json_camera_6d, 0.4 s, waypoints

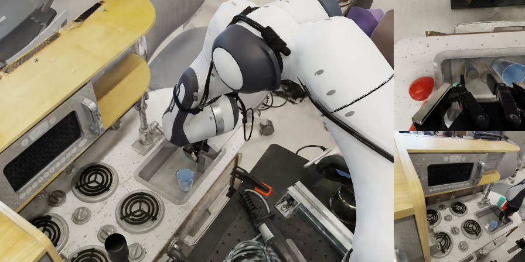R 12 70 1280, 1 64 77, -59 62 -52, 46. Camera 1045, 0 -64 -77
{"arm": {"position": [0.012, 0.070, 1.280], "rotation": [0.808, 0.448, -0.383, -0.590, 0.620, -0.517], "gripper": 0.046}}

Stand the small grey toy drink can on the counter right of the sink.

{"arm": {"position": [0.012, 0.091, 1.312], "rotation": [0.807, 0.451, -0.382, -0.591, 0.620, -0.517], "gripper": 0.046}}
